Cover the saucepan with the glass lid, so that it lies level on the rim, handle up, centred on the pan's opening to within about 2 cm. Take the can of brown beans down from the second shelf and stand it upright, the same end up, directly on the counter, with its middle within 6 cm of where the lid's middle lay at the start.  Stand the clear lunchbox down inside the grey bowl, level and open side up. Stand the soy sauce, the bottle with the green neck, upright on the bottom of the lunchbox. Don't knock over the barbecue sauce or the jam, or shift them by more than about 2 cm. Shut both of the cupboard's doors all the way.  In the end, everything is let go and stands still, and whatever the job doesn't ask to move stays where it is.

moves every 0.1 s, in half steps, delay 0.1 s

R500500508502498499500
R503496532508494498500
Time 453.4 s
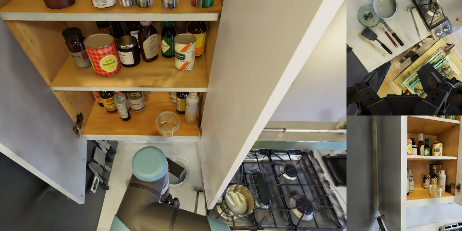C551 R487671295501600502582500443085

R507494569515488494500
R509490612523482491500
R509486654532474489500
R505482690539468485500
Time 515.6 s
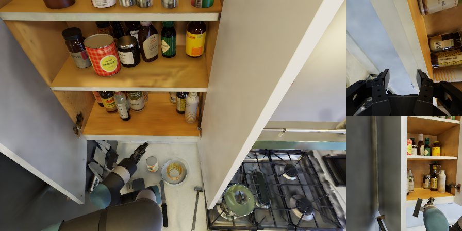C551 R466697361543530585534407516047

R531328493486484435500
R531328493486484435500
R531324493486484435500
R532322495483486434500
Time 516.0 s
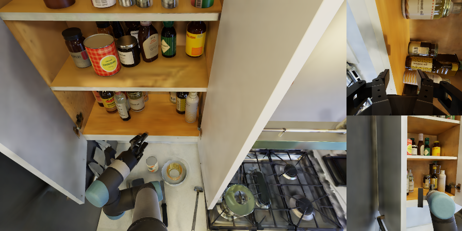C551 R470677360544523587506403523047

R532320495483486434500
R532318497483488434500
R532318497483488434500
R525362499488490451500
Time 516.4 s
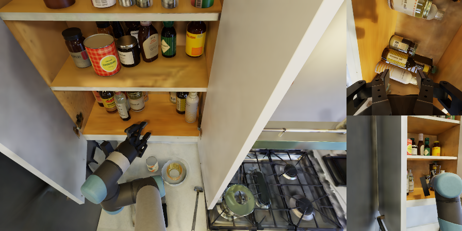C551 R474655359545517588478407529047

R525360501488492451500
R526358505487492449500
R530344510486490444500
R533336520485490440500
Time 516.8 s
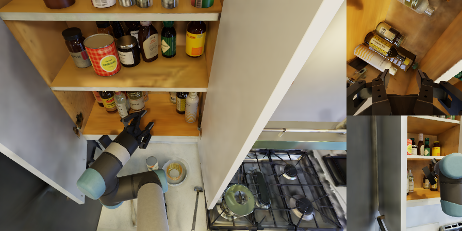C551 R477638359544512589457416533047

R536332529482490437500
R539336547482488437500
R539340564480488437500
R541350590478486438500
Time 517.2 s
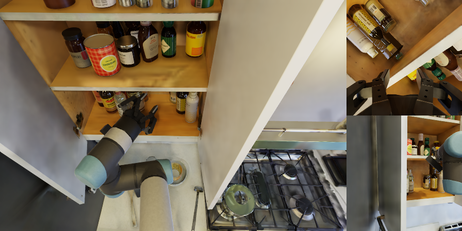C551 R481618362543507590436432536047

R542358611478484438500
R532396591482488453500
R531402606482486453500
R531406616482484453500
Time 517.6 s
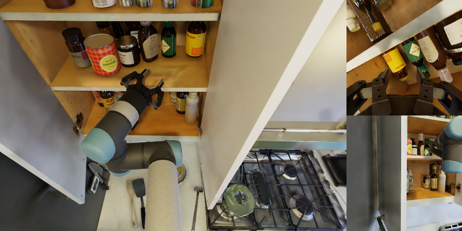C551 R485601373539505592419454537047

R533400634484480451500
R534392646483478447500
R528418617488482458500
R525420616488482460500
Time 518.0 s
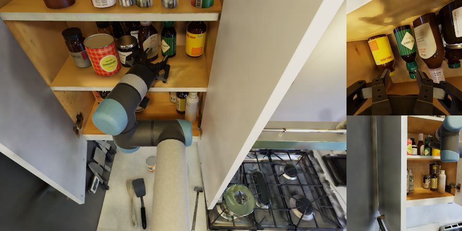C551 R489589387533504594409473533047

R524422614490482459500
R520428607491482461500
R518436599492482465500
R515456573495488474500
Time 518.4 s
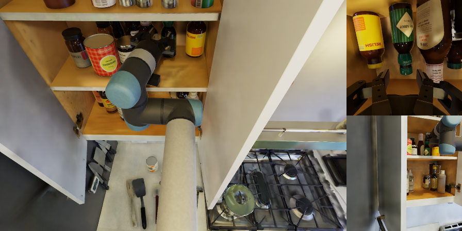C551 R491578400526503597404491526047

R510474549495492483500
R507490531497496490500
R504498520
R504504513
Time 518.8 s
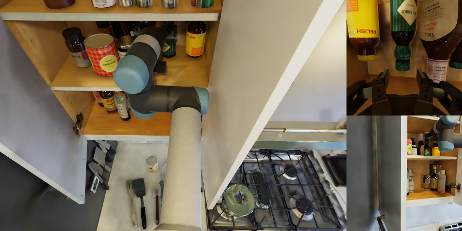C551 R492573406522502597403499522047

R503506510
R502506508
R502506506
R501504502
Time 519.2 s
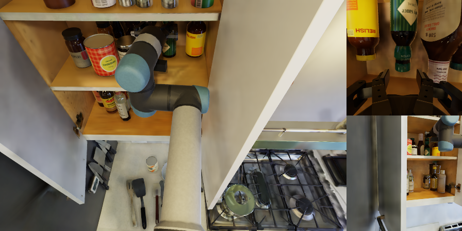C551 R493574408522503598402500522047

hold
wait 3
R506498521
R518496570
R529498614
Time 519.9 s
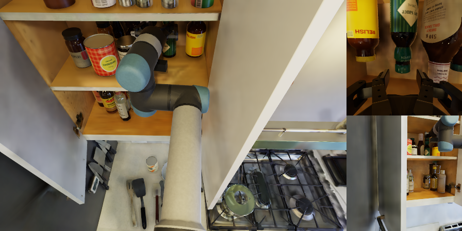C551 R493574409522503598402500522047

R532500626
R525502601
R517502568
R509502537
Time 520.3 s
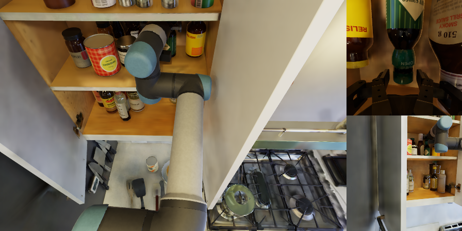C551 R496574422522503597402500522047

R506500519
R503500510
R502500506
hold
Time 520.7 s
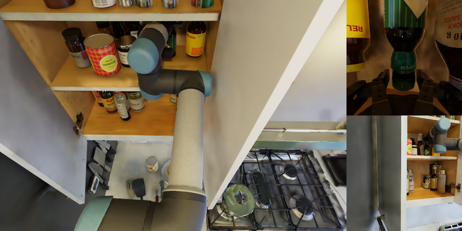C551 R497574425522503597402500522047

hold
hold
hold
hold
R499500498500502500460
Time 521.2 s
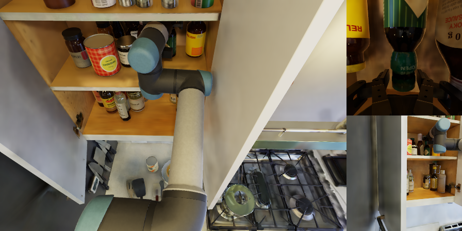C551 R497574425522503598402500522047

R499500498500502500460
R499500498500502500460
hold
R498500499500500500460
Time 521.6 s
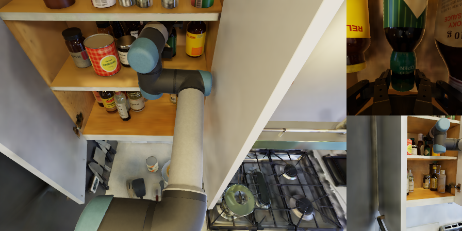C551 R497574425523503597403500523040

R498500499500500500460
R498500499500500500460
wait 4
R500496500
R500494500
R500492500
R500490500
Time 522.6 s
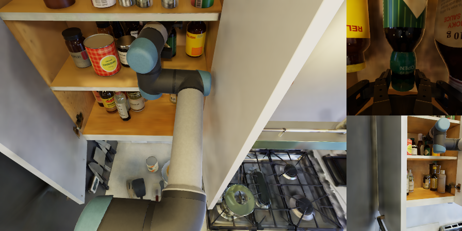C551 R497574425523503597403500523040

R499488498
R501486498
R501486498
R501488498
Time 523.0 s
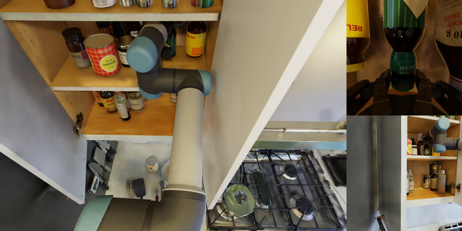C551 R497574425523504597403500523040

R501488498
R501488498
R501488498
R501490498
R501492498
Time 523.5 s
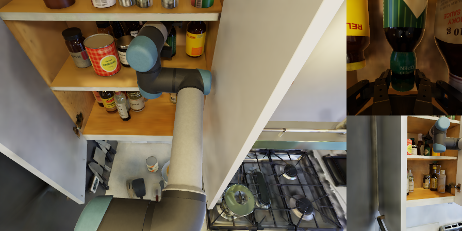C551 R497573425523503597403500523040

R502496499
R502498499
hold
hold
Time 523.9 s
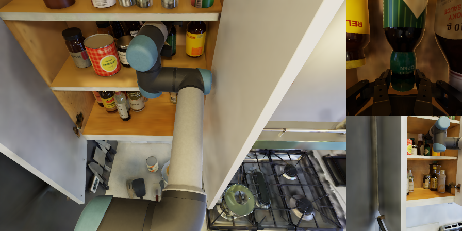C551 R497572425523503597403500523040

hold
R500500494
R504496476503504497490
R510490447507508494490
R516482410512514490490
R521478371515520485490
R525480333520524482490
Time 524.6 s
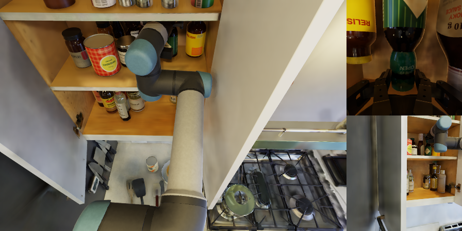C551 R499571420526500597403502526040

R527486299522528481490
R530494271524532481490
R530506250524534481490
R530518237524536483490
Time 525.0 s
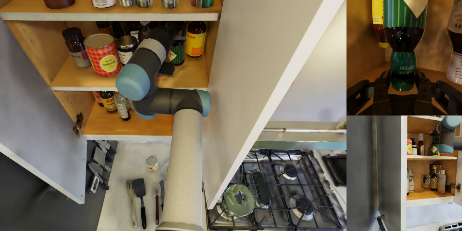C551 R502569398536489593407506537040

R522520296517526487490
R521528298516526489490
R519536305514524490490
R518542310514524492490
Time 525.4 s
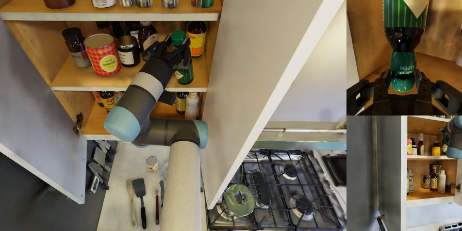C551 R505571371546479586413508549040

R517542327512522492490
R513536363509516495490
R509526408505512496490
R503516445503506497490
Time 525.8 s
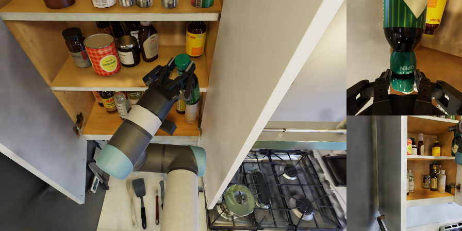C551 R508575350553472580418508557040

R502510470
R500506485
R500506492
R499504496
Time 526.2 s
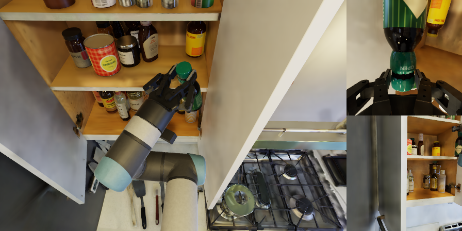C551 R508576345554471579419507558040

R499504498
hold
R502532514496500501490
R505612544487500504490
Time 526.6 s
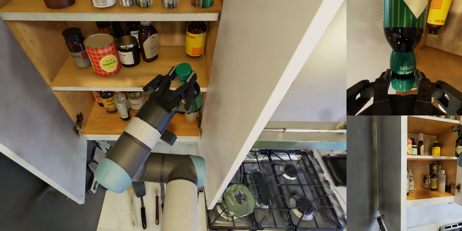C551 R508577345554471579419508558040

R508730579476498509490
R507718575476498509490
R507820581466498512490
R504754557472498510490
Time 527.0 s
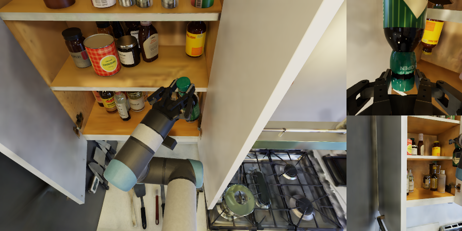C551 R509596352554478581419510557040

R504844543462498513490
R503770524470500511490
R501704512477500509490
R499766488470500511490
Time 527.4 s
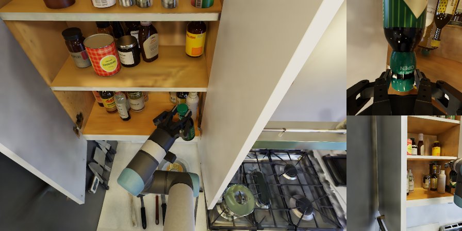C551 R509631358555492583418514555040

R497708484476500509490
R494784452466500512490
R495722456472500510490
R493756425466500512490
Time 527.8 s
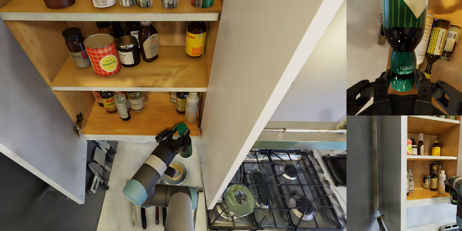C551 R509659355555503584417517554040

R490744409466500512490
R492690423474500510490
R493650433477500509490
R495594456485500504490
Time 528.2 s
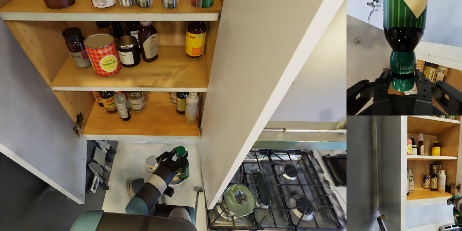C551 R508687346554516582417520551040

R499558473490500503490
R499532488
R501518496
R500512500
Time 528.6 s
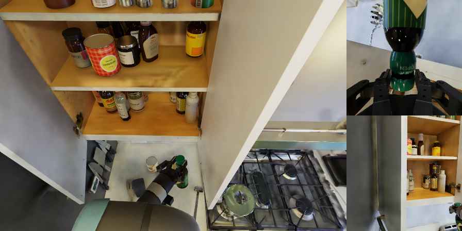C551 R508695342554521582416522550040

R500508500
R501506502
R501504502
hold
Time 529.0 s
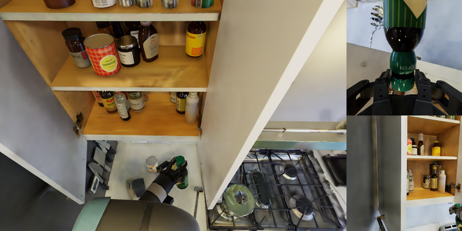C551 R508696342554521581416522550040

hold
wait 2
R501502510
R499518534503500503490
R497544570507498504490
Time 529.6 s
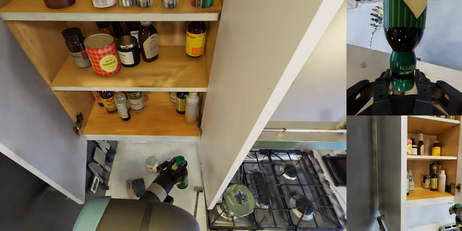C551 R508697342554522581416522550040

R495578606510496507490
R490618638515492508490
R487658658518490511490
R482696661520490513490
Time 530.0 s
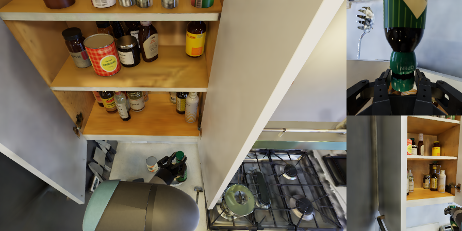C551 R508705353552520583415518550040

R486662623515492510490
R482682609517492510490
R479698592517492510490
R477716579518490511490
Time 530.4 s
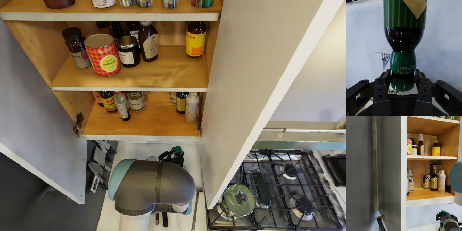C551 R506726370549516586413510548040

R474718562516490512490
R477698542515490510490
R480654525510492507490
R485602513507496504490
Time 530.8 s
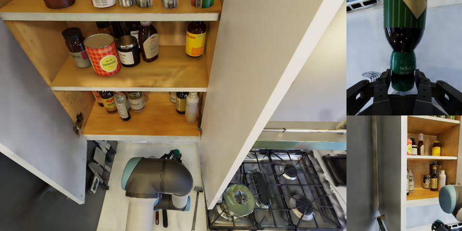C551 R504751379545512589411503545040

R491560505
R494530502
R496514499
R496506499
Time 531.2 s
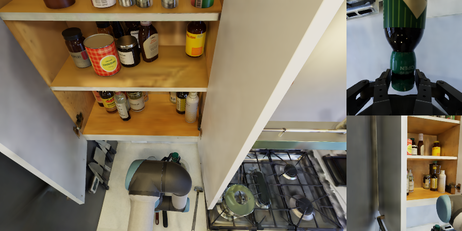C551 R503761380543511589410501544040

R496502499
hold
hold
hold
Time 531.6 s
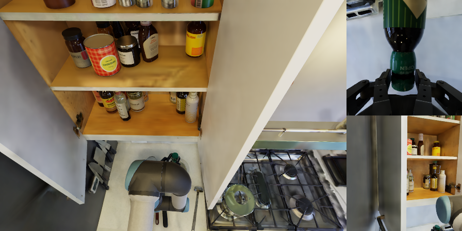C551 R502761380543511590410500544040

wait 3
R502526501
R501590504
R502650501
R501668498
R501636496
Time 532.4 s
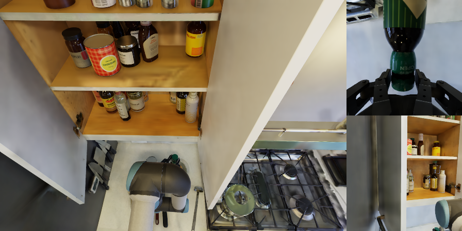C551 R502770380543510590410500544040

R500590494
R501550496
R501524498
R502512499
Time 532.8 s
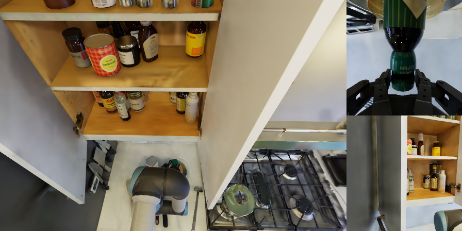C551 R502783380543510590410500544040

R502506499
hold
hold
hold
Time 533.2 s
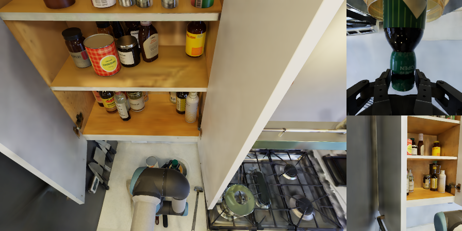C551 R502784380543510590410500544040

hold
hold
R500498500500500500522
R498498501500500500522
R498498501500500500522
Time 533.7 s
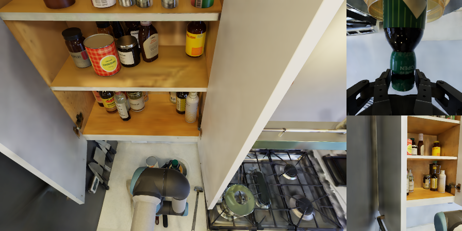C551 R502784380543510590410500544040

R498498501500500500522
R500498500500500500517
hold
hold
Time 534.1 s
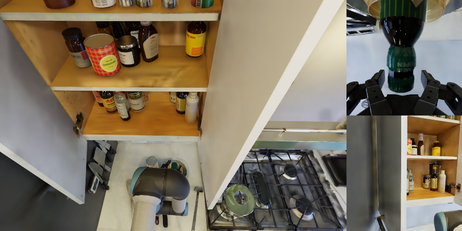C551 R502784380543510590410500544062

hold
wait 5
R491486482
R481472464
R471446429495500506500
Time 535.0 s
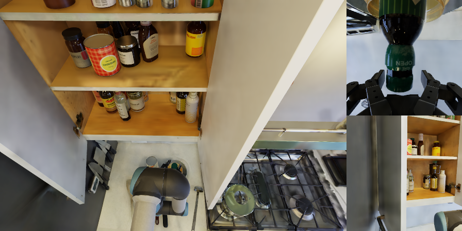C551 R502783379543510590410500544062

R463426402490500509500
R466412383478500519460
R471406371468500528460
R480412375461500536460
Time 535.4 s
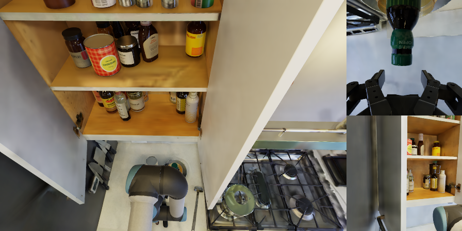C551 R498776369543516589410499544062

R488420381454500542490
R496430391453502545460
R500436398451502547465
R501440404449504548478
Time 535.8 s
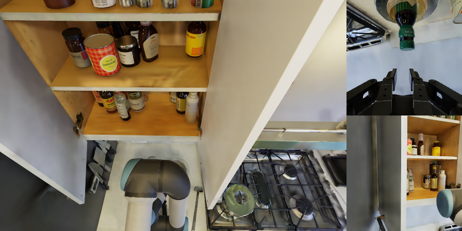C551 R496766355538538584411492544022

R504444405450504550478
R506444405450504550490
R510444404452502551500
R514438398452500551500
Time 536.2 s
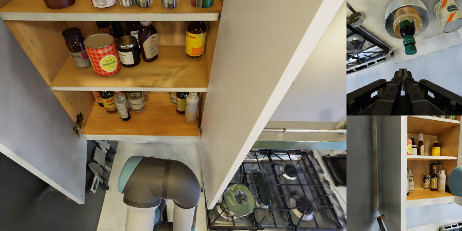C551 R497758344529562573414484548001

R517434393452498551500
R522428388456494550499
R524424383460492549499
R526422382465490545499
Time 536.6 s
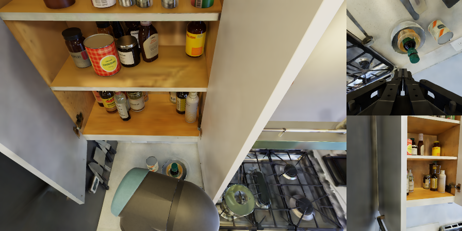C551 R500750332514579559417476551001

R526420382469488542499
R526420382474488541499
R528418382480488539499
R528418382484490540499
